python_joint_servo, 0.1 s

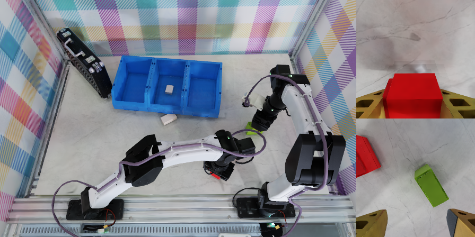R joints -4 89 75 -71 -9 -64, 289 -299 142, 9 15 -99, 87 -50 0, 59. L joints -74 136 116 -70 0 -41, 126 -139 36, 0 0 -100, -55 -83 0, 42. Camera -165 -12 950, 50 1 -87, -1 -100 -2
right.servo_j([-0.070, 1.548, 1.304, -1.239, -0.156, -1.115])
right.gripper.move(0.059)
left.servo_j([-1.293, 2.371, 2.029, -1.218, -0.003, -0.711])
left.gripper.move(0.042)

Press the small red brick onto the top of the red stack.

left.servo_j([-1.309, 2.251, 1.981, -1.241, -0.081, -0.610])
left.gripper.move(0.000)
